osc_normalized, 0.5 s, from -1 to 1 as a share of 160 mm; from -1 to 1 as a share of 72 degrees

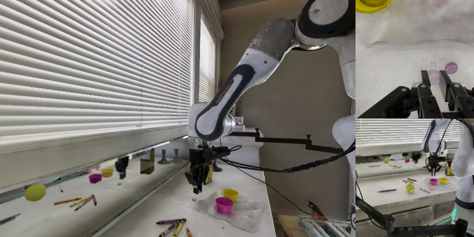R 474 -174 35, 0 -2 -100, 55 83 -1, 19. Camera 425 517 330, 19 -98 -2, -98 -19 1

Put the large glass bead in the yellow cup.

[-0.485, -0.042, 0.080, 0.000, 0.002, -0.001, 1.00]
